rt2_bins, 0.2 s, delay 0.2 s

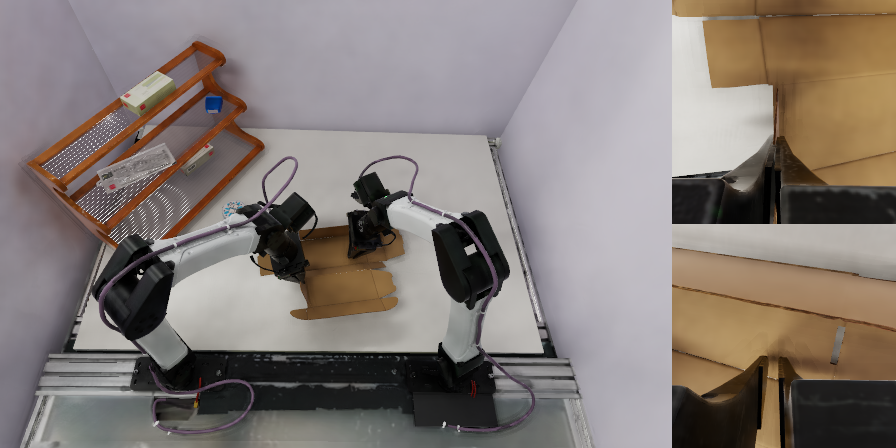R 308 -86 19, 16 35 -92, 17 -93 -32, 11. L 206 43 80, 13 -26 -96, 24 -93 28, 1. Camera -184 1 969, 52 -4 -85, 0 -100 5

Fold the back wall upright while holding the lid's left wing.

0 128 128 128 128 128 128 226 128 128 128 128 128 129 255
